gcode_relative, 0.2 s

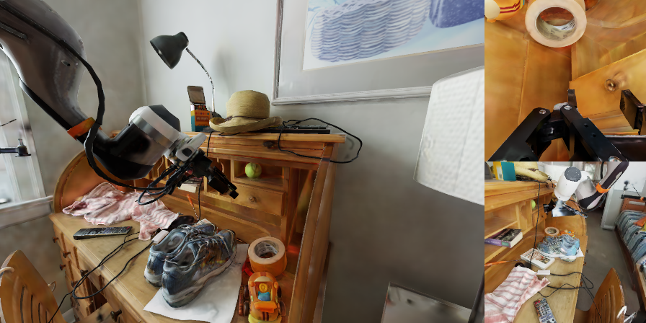R 701 -261 240, 53 -52 -67, 70 72 0, 50. Camera 316 -596 438, 77 60 -19, 62 -79 1

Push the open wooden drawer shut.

G91 G1 X0.1 Y-0.3 Z-0.1 A0.3 B0.1 C0.3 S87.7
